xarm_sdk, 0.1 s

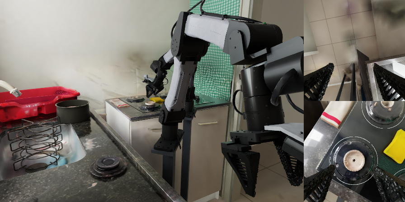R 278 -354 64, 45 -11 -88, -23 -97 1, 86. L -274 573 137, -19 26 -95, 80 60 0, 94. Camera -186 922 348, 33 -91 -23, -94 -34 0
right.set_servo_cartesian([277.6, -354.3, 64.1, 179.4, -27.8, -12.9])
right.set_gripper_position(777)
left.set_servo_cartesian([-274.3, 573.3, 136.6, 179.7, -19.1, 126.7])
left.set_gripper_position(846)

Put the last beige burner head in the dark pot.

right.set_servo_cartesian([283.9, -355.1, 27.5, 180.5, -24.8, -13.8])
right.set_gripper_position(778)
left.set_servo_cartesian([-274.2, 573.2, 136.8, 179.7, -19.1, 126.7])
left.set_gripper_position(850)
